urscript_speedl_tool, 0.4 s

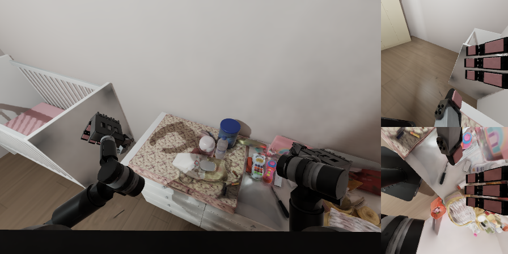R 487 615 295, 9 77 64, 82 31 -49, 62, tips -28 90 162, -22 154 180, -28 176 156, -24 197 129. L -385 584 415, 9 91 40, 92 8 -39, 61, tips -25 -98 158, -22 -160 172, -29 -182 148, -27 -201 120. Base. Camera 862, 1 73 68, 100 -1 0

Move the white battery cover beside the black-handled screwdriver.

speedl(in_tool([-0.029, 0.005, 0.047, 0.14, 0.12, -0.05]), a=5) # right
rq_move(100) # right
set_thumb([0.000, 0.000, 0.000]) # right
set_index([0.022, 0.027, 0.023]) # right
set_middle([0.022, 0.029, 0.023]) # right
set_ring([0.022, 0.028, 0.021]) # right
speedl(in_tool([0.000, 0.000, 0.000, 0.00, 0.00, 0.00]), a=5) # left
rq_move(128) # left
set_thumb([0.000, 0.000, 0.000]) # left
set_index([0.000, 0.000, 0.000]) # left
set_middle([0.000, 0.000, 0.000]) # left
set_ring([0.000, 0.000, 0.000]) # left
set_base([0.000, -0.001, 0.002])
